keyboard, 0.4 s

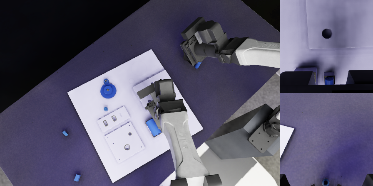R 199 853 425, -46 75 47, 71 0 70, 41. L 89 850 147, -7 98 19, 87 -3 49, 11. Camera 880, 0 95 30, 100 0 0

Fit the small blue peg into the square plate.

R> a2 f4 x1 L> d2 f1 s2 x11
